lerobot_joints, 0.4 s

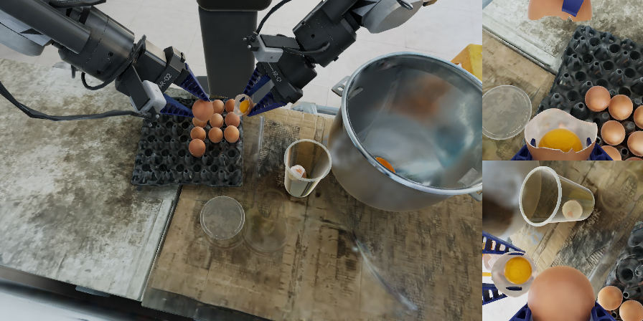R joints -70 -44 20 -76 -95 92 -72, 462 -58 302, 8 71 -70, 37 -68 -64, 38. L joints -58 63 -37 -111 90 56 104, 432 31 266, 28 -71 -64, -93 -37 0, 36. Camera 820 17 783, -46 0 -89, 0 100 0
{"right_j1.pos": -69.9, "right_j2.pos": -43.9, "right_j3.pos": 20.4, "right_j4.pos": -75.6, "right_j5.pos": -95.4, "right_j6.pos": 91.6, "right_j7.pos": -71.5, "right_grip.pos": 36, "left_j1.pos": -57.7, "left_j2.pos": 62.5, "left_j3.pos": -36.6, "left_j4.pos": -110.5, "left_j5.pos": 89.6, "left_j6.pos": 55.9, "left_j7.pos": 103.5, "left_grip.pos": 35}

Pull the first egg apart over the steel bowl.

{"right_j1.pos": -77.5, "right_j2.pos": -46.5, "right_j3.pos": 24.4, "right_j4.pos": -83.3, "right_j5.pos": -91.0, "right_j6.pos": 87.4, "right_j7.pos": -63.4, "right_grip.pos": 30, "left_j1.pos": -54.1, "left_j2.pos": 75.5, "left_j3.pos": -26.0, "left_j4.pos": -110.5, "left_j5.pos": 104.2, "left_j6.pos": 61.1, "left_j7.pos": 112.2, "left_grip.pos": 28}
